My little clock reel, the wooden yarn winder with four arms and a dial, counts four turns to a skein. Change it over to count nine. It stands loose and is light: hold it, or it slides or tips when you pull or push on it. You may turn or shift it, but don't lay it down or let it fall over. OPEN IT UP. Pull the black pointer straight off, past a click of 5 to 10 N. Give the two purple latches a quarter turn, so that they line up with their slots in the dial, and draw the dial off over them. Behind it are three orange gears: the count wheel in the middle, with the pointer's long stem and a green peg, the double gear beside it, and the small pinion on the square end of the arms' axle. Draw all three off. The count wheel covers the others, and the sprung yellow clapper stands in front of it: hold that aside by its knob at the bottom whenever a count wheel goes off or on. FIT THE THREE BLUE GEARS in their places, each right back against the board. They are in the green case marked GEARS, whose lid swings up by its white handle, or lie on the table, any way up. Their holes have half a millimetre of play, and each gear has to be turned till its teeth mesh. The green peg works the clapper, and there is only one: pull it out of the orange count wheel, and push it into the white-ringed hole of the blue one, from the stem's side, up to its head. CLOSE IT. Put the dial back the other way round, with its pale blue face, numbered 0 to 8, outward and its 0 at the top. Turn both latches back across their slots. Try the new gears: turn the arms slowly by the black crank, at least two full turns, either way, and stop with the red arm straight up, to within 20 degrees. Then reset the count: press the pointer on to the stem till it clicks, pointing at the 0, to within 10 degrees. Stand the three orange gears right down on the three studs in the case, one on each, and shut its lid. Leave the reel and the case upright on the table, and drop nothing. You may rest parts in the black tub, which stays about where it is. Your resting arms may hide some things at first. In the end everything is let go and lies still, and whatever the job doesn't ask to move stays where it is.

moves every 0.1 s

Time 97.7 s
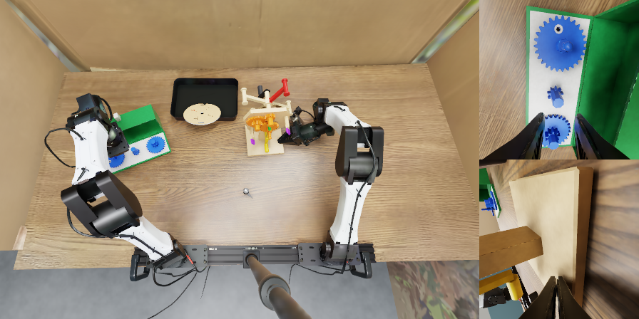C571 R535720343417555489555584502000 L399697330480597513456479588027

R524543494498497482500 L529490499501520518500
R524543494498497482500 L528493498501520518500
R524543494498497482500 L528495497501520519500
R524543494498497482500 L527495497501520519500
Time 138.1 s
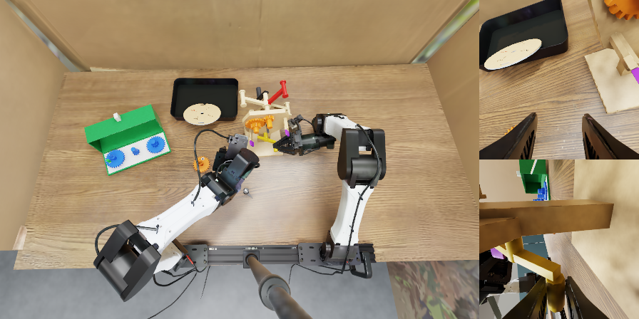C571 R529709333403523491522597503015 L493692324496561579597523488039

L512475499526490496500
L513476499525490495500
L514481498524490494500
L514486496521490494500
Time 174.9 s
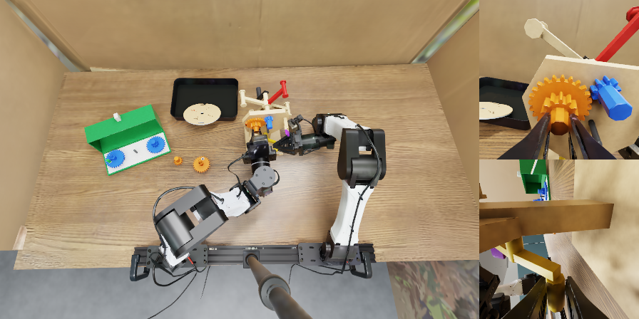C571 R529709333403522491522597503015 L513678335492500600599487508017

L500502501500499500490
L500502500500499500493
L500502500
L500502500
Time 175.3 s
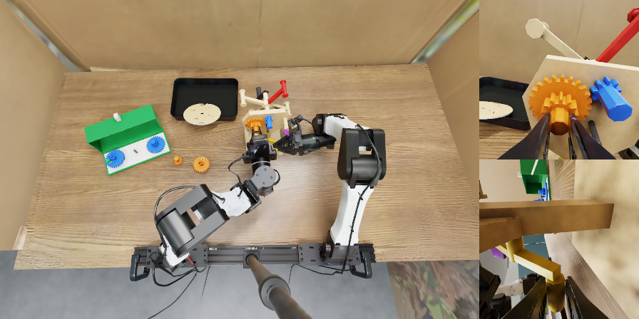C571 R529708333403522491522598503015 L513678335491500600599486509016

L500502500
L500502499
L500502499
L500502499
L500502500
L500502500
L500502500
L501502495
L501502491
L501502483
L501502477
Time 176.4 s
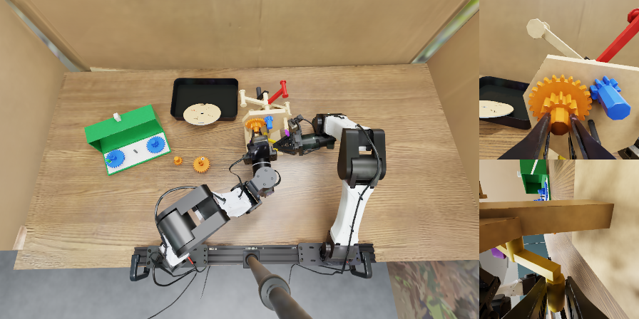C571 R529709333403522491522597503015 L513678334489500599598486510016

L499502471499501502490
L496500469498501503490
L482496470495500505490
L468493474493498506490
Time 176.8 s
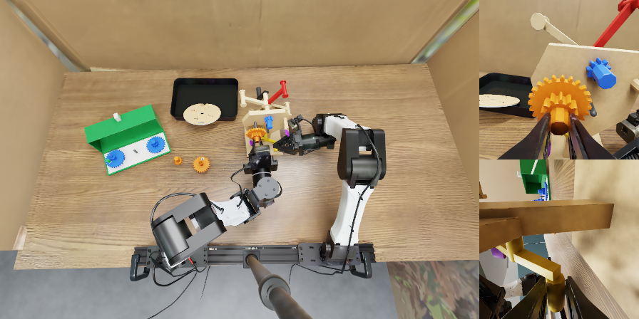C571 R529709333403522491522597503015 L512681326491505599599494510016

L466485482496496501490
L462481488498494496490
L455490491495492498490
L447494493494490499490
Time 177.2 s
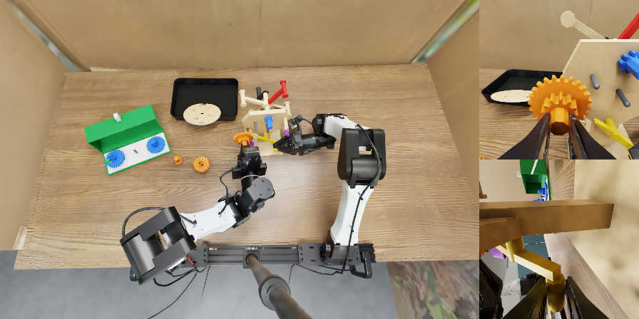C571 R529709333403522491522597503015 L502679323486513598599502514016

L458491494498491495490
L460494496498491494490
L456502497495489496490
L450503498494487495490
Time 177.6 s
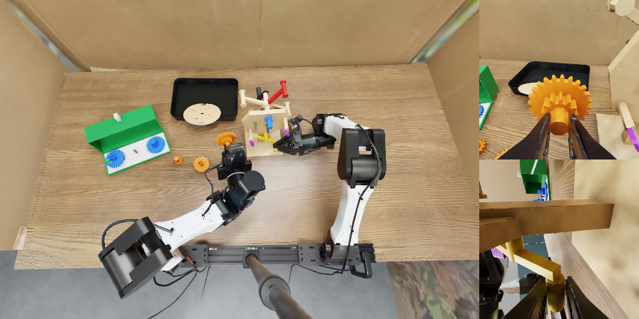C571 R529709333403522491522597503015 L489680323475521594597506525016

L465498497498491492490
L467498499499490490490
L463502500496489491490
L462501501496487491490
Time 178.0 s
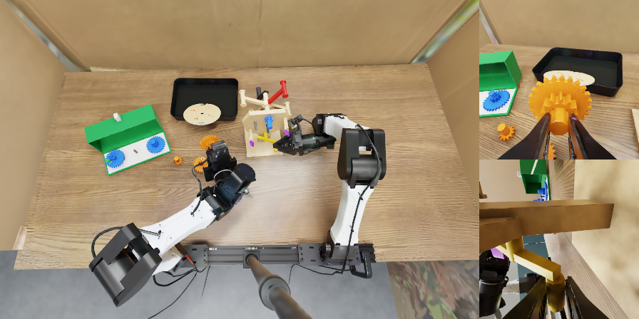C571 R529709333403522491522597503015 L475685323463531588593510536016

L464495504498486488490
L465492506499484486490
L472491505501487487490
L472492506501485486490
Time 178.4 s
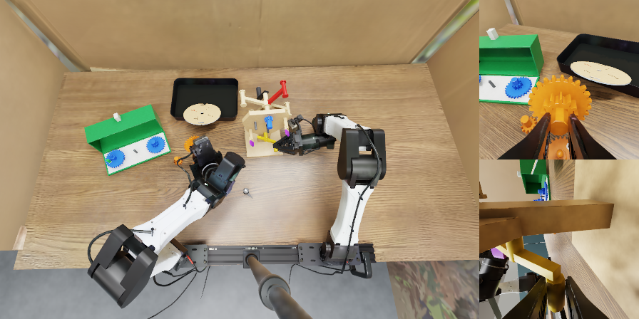C571 R529709333403522491522597503015 L465688324452539578587509549016

L468496506498483486490
L464498507497480485490
L466501508497480484490
L468502507497480483490
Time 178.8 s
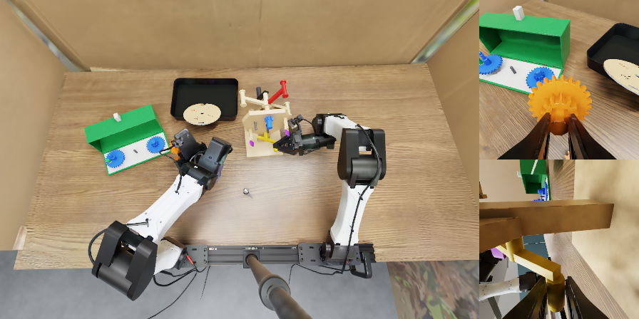C571 R529709333403522491522597503015 L451689325440553560574507567016

L470502508498480483490
L472502508498480483490
L473503507498480483490
L474503506498480483490
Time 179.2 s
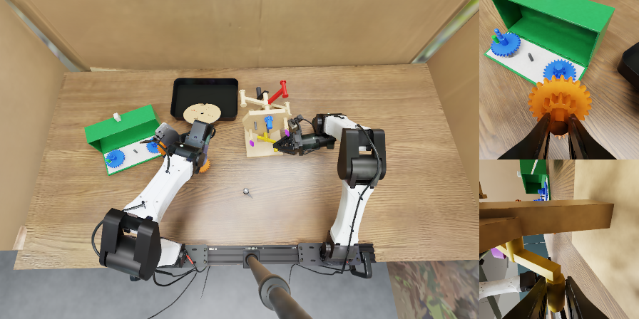C571 R529709333403522491522597503015 L440692327438567540557504582016

L475502506499481483490
L476502507499481483490
L476502506499481483490
L477503506499481482490
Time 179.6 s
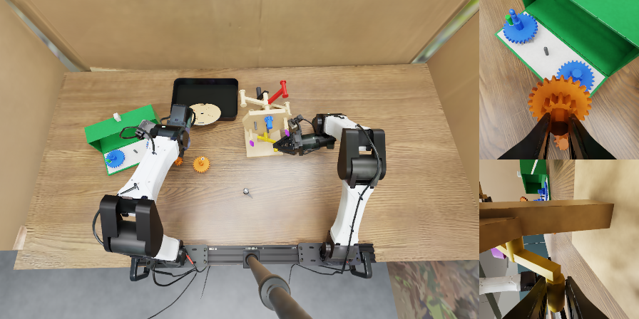C571 R529709333403522491522597503015 L430694329443579522538502593016

L478503506500481482490
L479502506500481482490
L479502506501481482490
L479502506502481482490
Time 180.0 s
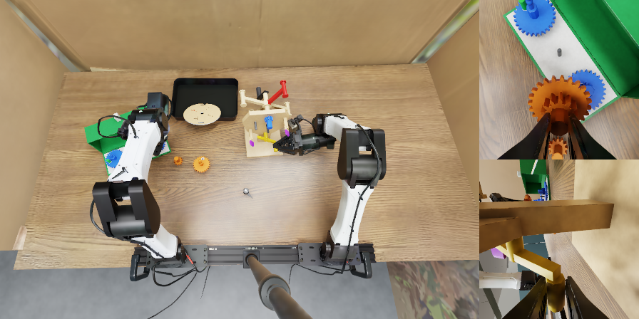C571 R529709333403522491522597503015 L421696330455589507517500599016

L479502505502481482490
L480503505502482482490
L480503506503482482490
L479503506503482482490
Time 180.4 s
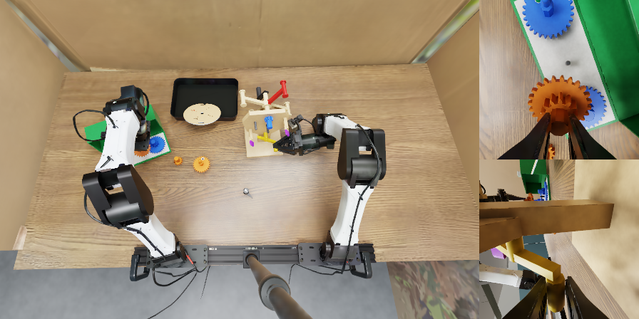C571 R529709333403522491522597503015 L412699332471596498495500600016

L479502506504482481490
L479502506505482482490
L482501505505484483490
L489500504505488487490
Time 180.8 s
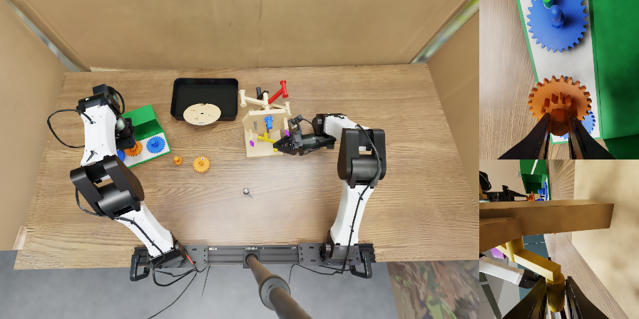C571 R529709333403522491522597503015 L403701333489599496476501597016

L492499504505490489490
L494499503504492490490
L493499502504492491490
L495498501503494494490
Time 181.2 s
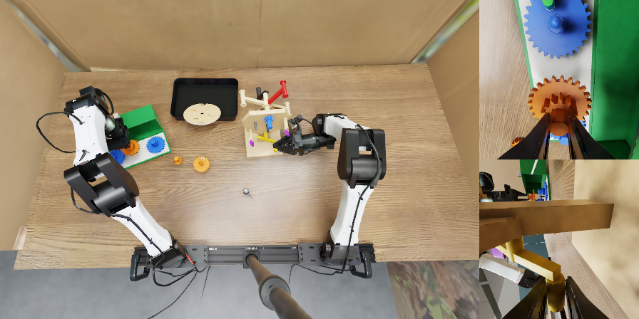C571 R529709333403522491522597503015 L400702333498600498467501594016

L499499501502497496490
L501500501502499498490
L501503501
L501505499
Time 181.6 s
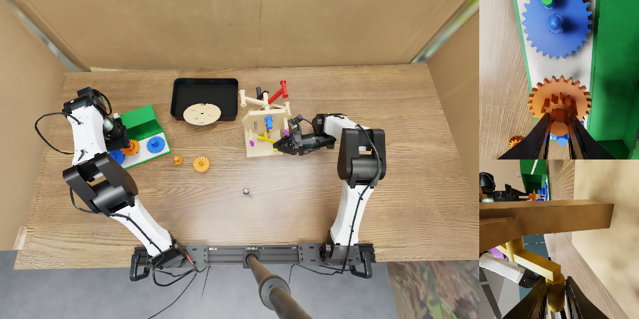C571 R529709333403522491522597503015 L399703334500600499466501594016

L501507498500499498490
L502507495
L502506494
L502504495
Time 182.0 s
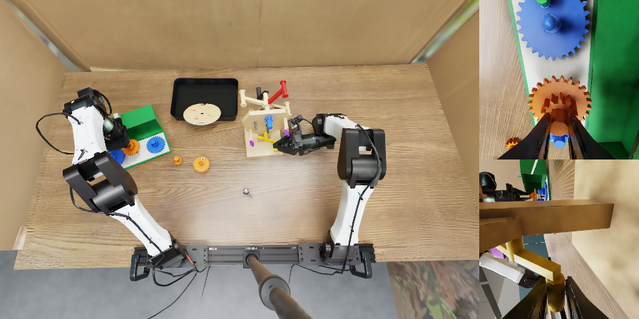C571 R529709333403522491522597503015 L399704335501600500466500594016

L502502495
L503502495
L503502495
L502502495
L501500497
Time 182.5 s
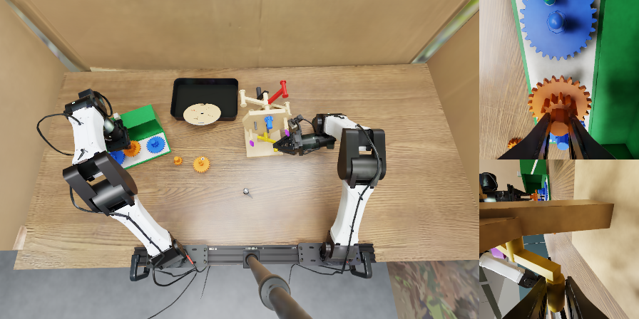C571 R529709333403522491522597503015 L400705333502600499465502594016

L500498499
L501498499
L501497500
L500497500
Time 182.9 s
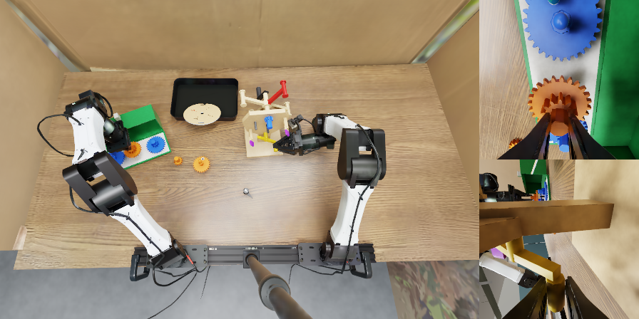C571 R529709333403522491522597503015 L400706333503600498465503594016

L499496501
L499496501
L499496501
L500496501
L500496501
L500496501
L500496501
L500496501
L500497501
hold
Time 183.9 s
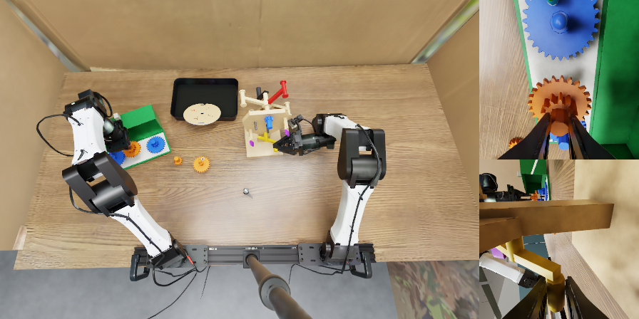C571 R529709333403522491522597503015 L400705333502600499465502594016

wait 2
L500502501
L500505502
L500505502
L501507500
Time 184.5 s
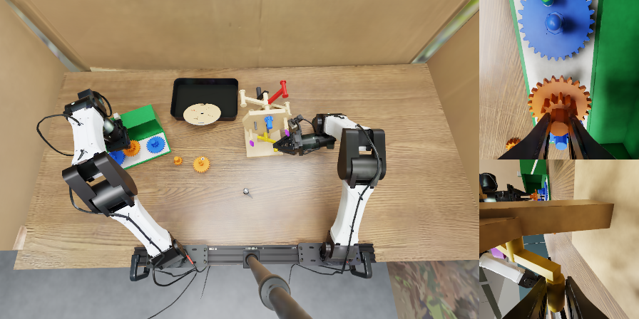C571 R529709333403522491522597503015 L399705334501600500465500594016

L501509499
L502509498
L502508497
L502507498
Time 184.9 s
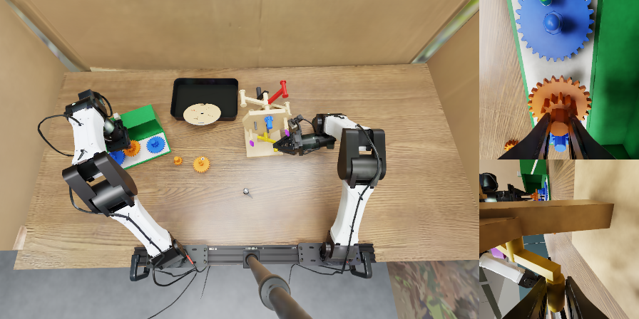C571 R529709333403522491522597503015 L399706334501600501465500594016

L502506498
L502506498
L502506498
L502506498
L501505499
L501504499
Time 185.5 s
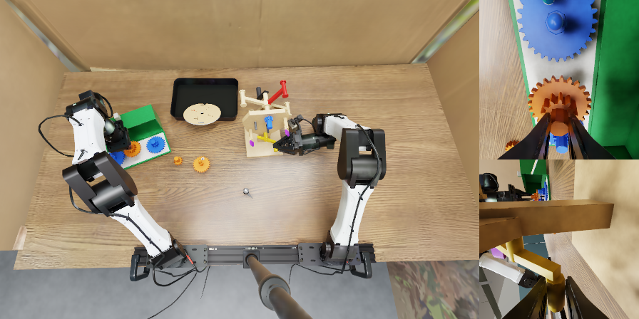C571 R529709333403522491522597503015 L399706334502600500465500594016

L500504500
L500504500
L500504500
L500504500
L500504500
L500503500
L500503500
L500503500
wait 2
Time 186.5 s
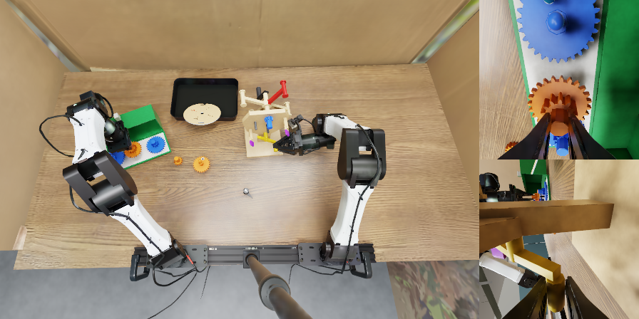C571 R529709333403522491522597503015 L399707334502600499465501594016

hold
hold
hold
L500500501501500500490
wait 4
L501502499
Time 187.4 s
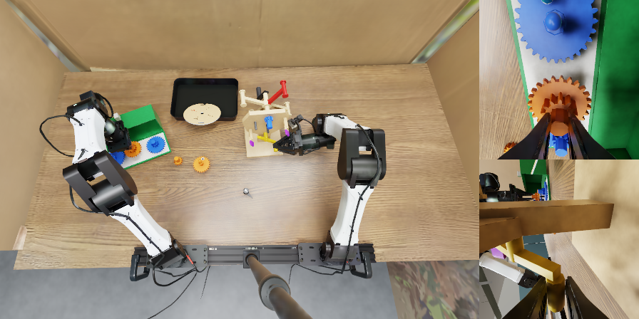C571 R529709333403522491522597503015 L399707334502600500465501594016

L501503499
L501505499499500499490
L501505499
L501508499498500498490
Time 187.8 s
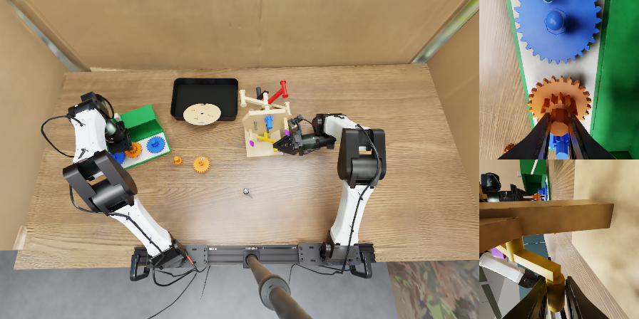C571 R529709333403522491522597503015 L399709334502600499465501594016

L502511499497500498490
L502513500
L501512500499500500490
L500510499
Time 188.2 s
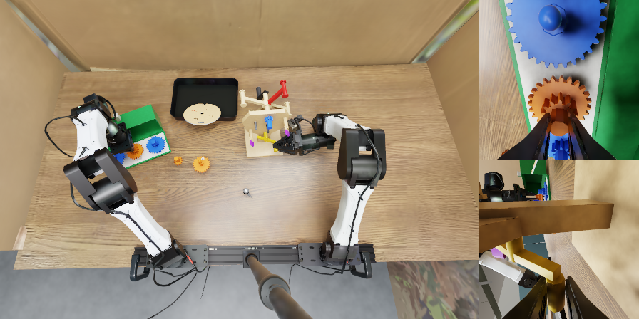C571 R529709333403522491522597503015 L399712334503600498465503594016

L500510498500500500490
L500509499501500500490
L500510499
L501507499
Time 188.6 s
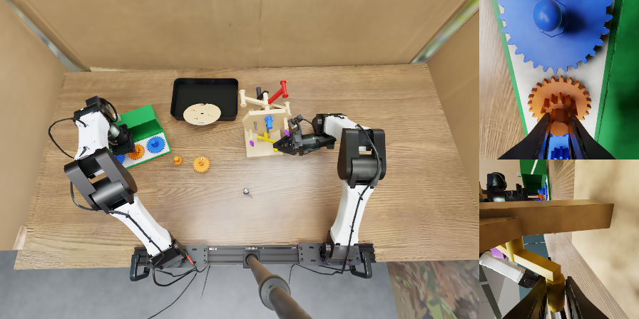C571 R529709333403522491522597503015 L400714334503600499465502593016

L501505499
L501505499
L501505499
L501505499
L501505499
L501505499
L501505499
L501505499
L501503499500500500518
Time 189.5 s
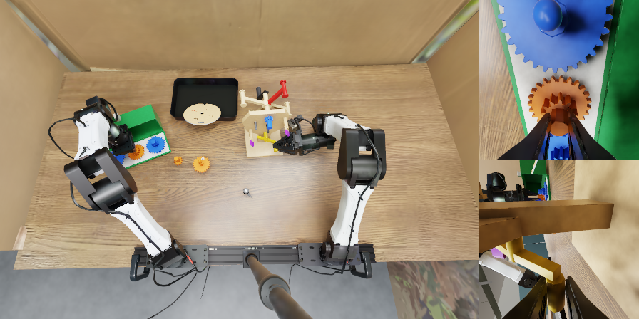C571 R529709333403522491522597503015 L400714334503600499465502593016

L500501499500500500518
L499500499500500500513
hold
L497490504502500502500
L494482509505500503500
L498469511505500503500
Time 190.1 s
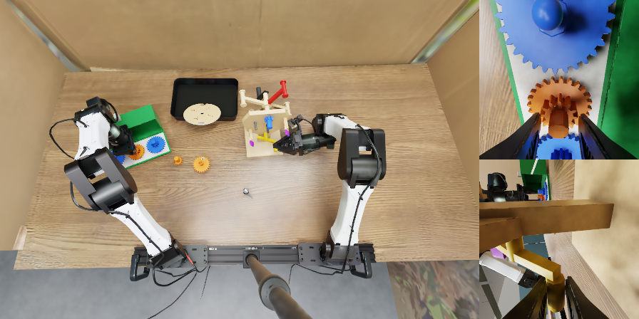C571 R529709333403522491522597503015 L400715334503600499464501593033

L501455513505499503500
L514460519506498503500
L525471523506498504500
L532480522505499503500
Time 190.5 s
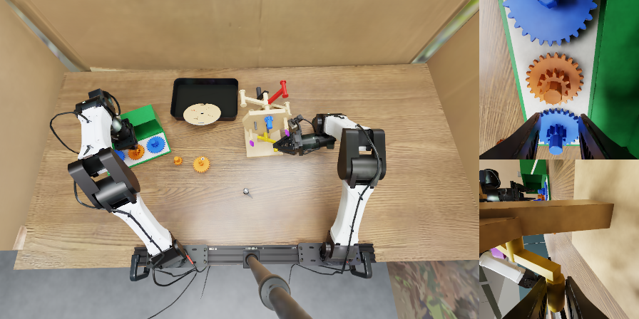C571 R529709333403522491522597503015 L405709338502600500464501593033

L527481519505498503500
L513481512505497503500
L510481509504497502500
L510482507503498502500
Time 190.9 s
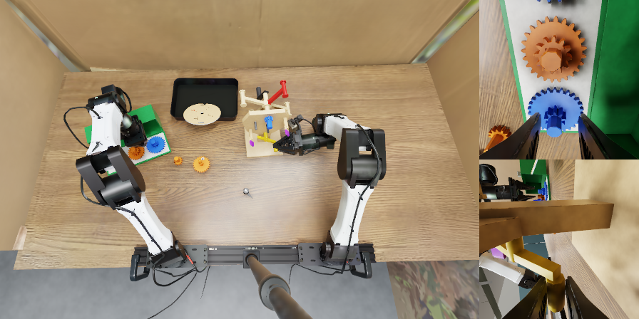C571 R529709333403522491522597503015 L411709340502600499462502592033

L513482507503499502500
L512483507503499502500
L510483506503499502500
L508483505503499502500
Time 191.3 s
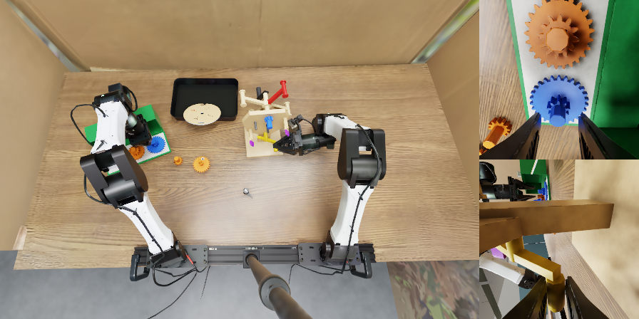C571 R529709333403522491522597503015 L415709341503600498461503592033

L509484505503500502500
L509484504
L508484504502500502500
L505484503
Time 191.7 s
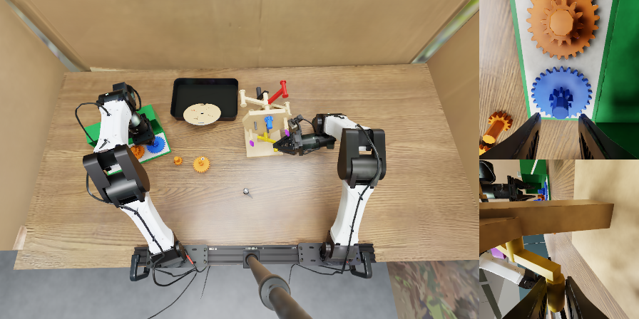C571 R529709333403522491522597503015 L418709341503600497461504592033

L502484503503500502500
L500484505504500502500
L499484505504500502500
L499484505504500502500
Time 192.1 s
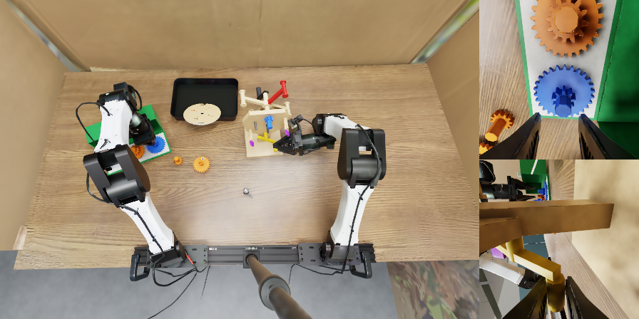C571 R529709333403522491522597503015 L418709341503600497460504592033

L499485505504501502500
L499489504503501502500
L499495501
hold
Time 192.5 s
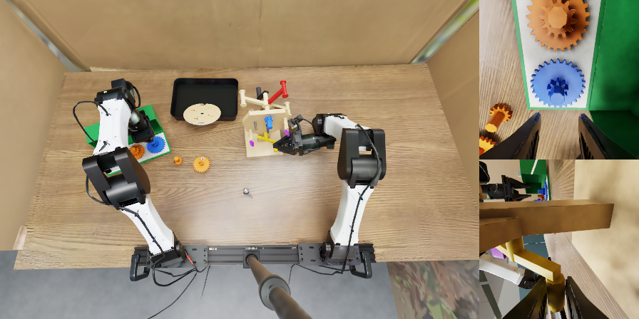C571 R529709333403522491522597503015 L418705342501600501461500592033

L499502499
L500502499
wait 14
L500509498499496500500
L501514498499493500500
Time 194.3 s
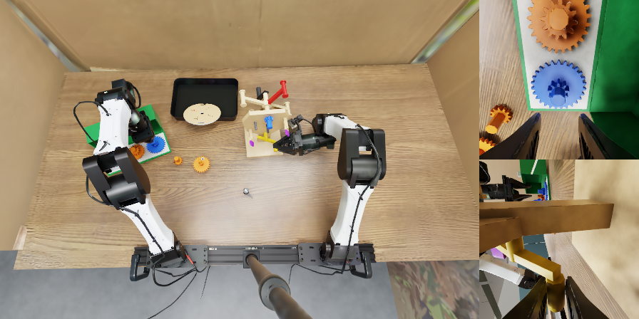C571 R529709333403522491522597503015 L418706342501600500460500592033

L501515497499492500500
L501514497499493500500
L500513498499495500500
L500513498499496500500
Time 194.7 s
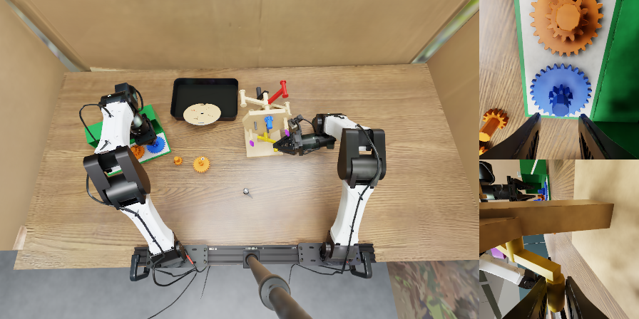C571 R529709333403522491522597503015 L418710341501600500456500590033

L499512499500497500500
L500513498
L500513498
L500512498
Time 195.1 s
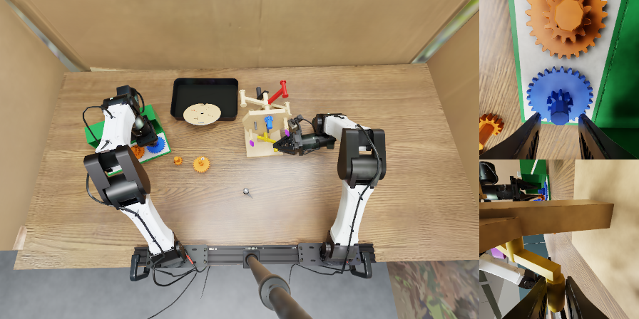C571 R529709333403522491522597503015 L418712341501600501455499589033

L500510498
L500508498
L500507498
L499506499
L499506499
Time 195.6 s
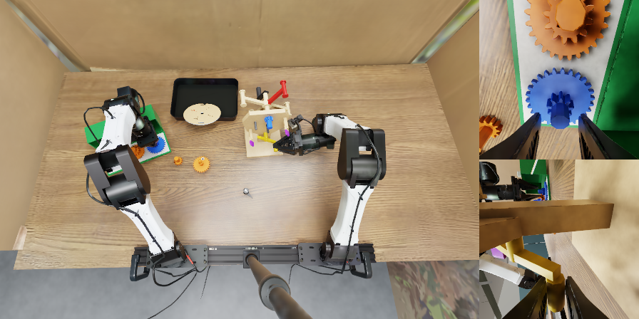C571 R529709333403522491522597503015 L418713341501600501455499589033

L500505499
L500505498
L500505498
L499504499
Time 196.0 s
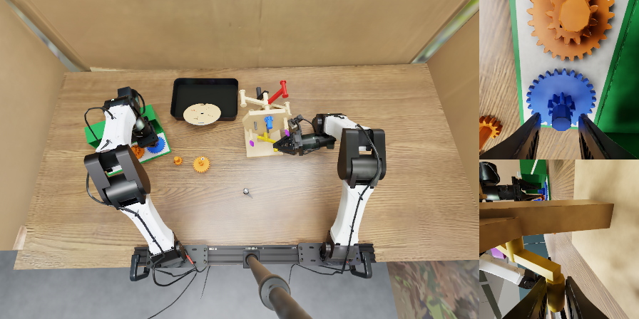C571 R529709333403522491522597503015 L418714341501600501454500589033

L499503500
L499503500
L499503500
hold
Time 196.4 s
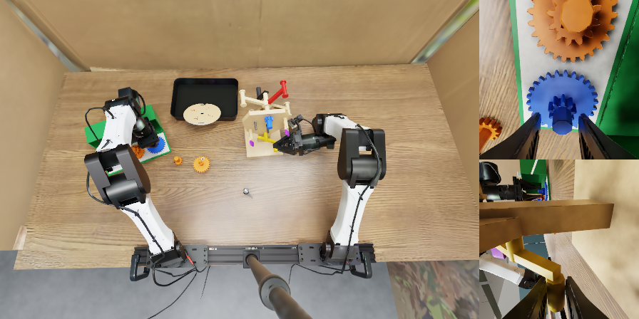C571 R529709333403522491522597503015 L418714341501600500454500589033

hold
L499500500500500500492
L499500500500500500492
L500499501500500500484
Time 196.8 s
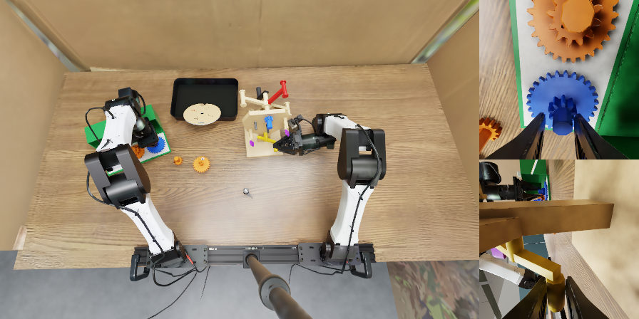C571 R529709333403522491522597503015 L418715341501600500454501589026

L500499501500500500484
L500499501500500500487
L500499500500500500490
L500499500500500500493
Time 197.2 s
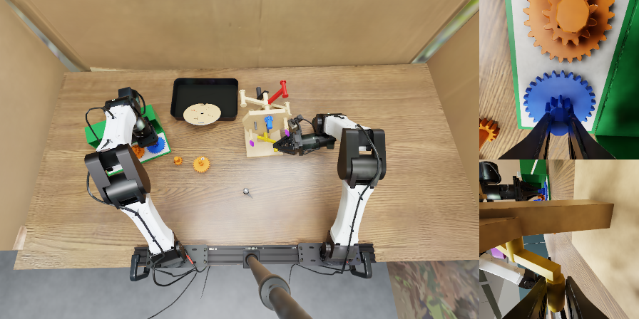C571 R529709333403522491522597503015 L418715341500600501454500589016

L500499500500500500493
hold
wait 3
L498494506502500500490
L497489511505500501490
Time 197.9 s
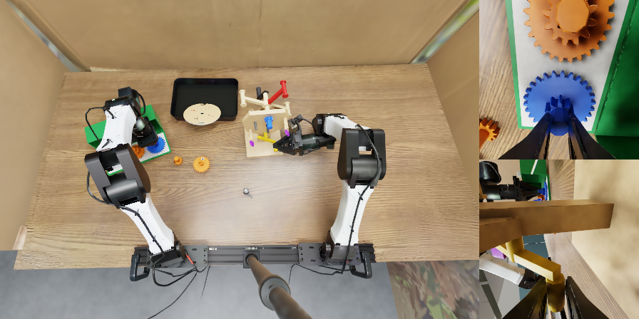C571 R529709333403522491522597503015 L418714341500600500454500589016

L497480511505500501490
L498472510505500501490
L500467510505501502490
L502466509506503502490
